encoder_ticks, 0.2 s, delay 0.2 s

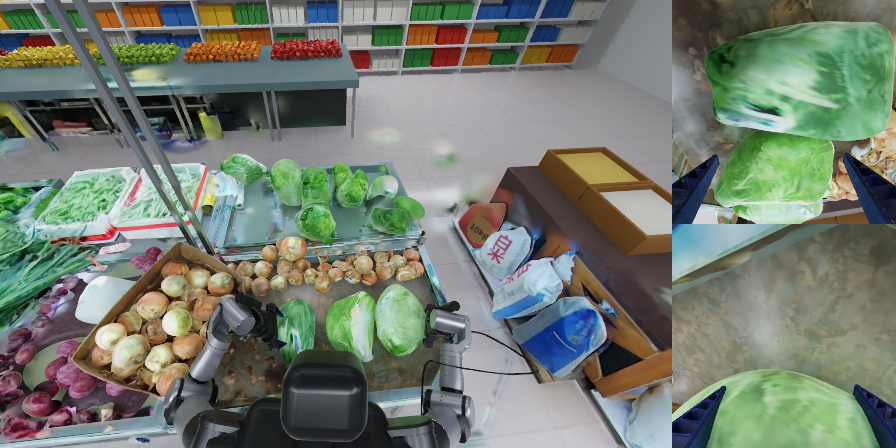R joints -31 -36 -13 -74 -36 81 -1, 474 -424 85, 36 -3 -93, -92 17 -36, 103. L joints -32 42 -4 -115 64 101 -51, 391 171 212, 22 -33 -92, 96 23 14, 103. Camera -65 -49 1292, 69 2 -72, 2 -100 0
1694,1636,1902,1206,1644,2969,2042,103,1685,2530,2004,737,2777,3192,1463,103

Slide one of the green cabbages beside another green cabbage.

1697,1624,1893,1222,1626,2968,2017,103,1685,2530,2004,737,2777,3192,1463,103
